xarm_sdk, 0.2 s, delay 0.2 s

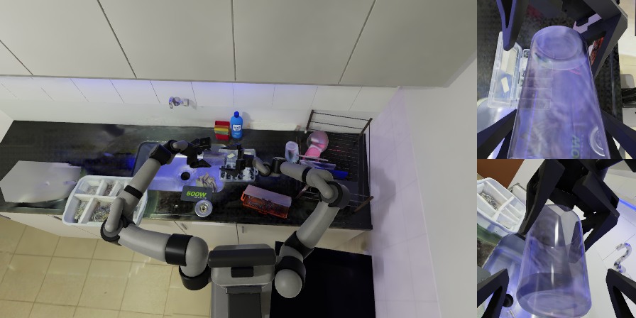R 444 69 295, 17 99 -3, 77 -12 63, 88. L 446 130 297, -2 -68 -74, -100 2 1, 69. Camera -92 -3 1282, 47 0 -88, -4 -100 -2
right.set_servo_cartesian([443.8, 69.1, 294.9, 92.4, -51.0, 168.5])
right.set_gripper_position(834)
left.set_servo_cartesian([445.9, 129.7, 296.5, 179.3, -42.6, -90.9])
left.set_gripper_position(650)

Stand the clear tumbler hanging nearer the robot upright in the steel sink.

right.set_servo_cartesian([443.4, 41.5, 289.8, 93.2, -50.9, 167.9])
right.set_gripper_position(850)
left.set_servo_cartesian([446.1, 155.1, 302.0, 179.2, -42.7, -91.2])
left.set_gripper_position(521)
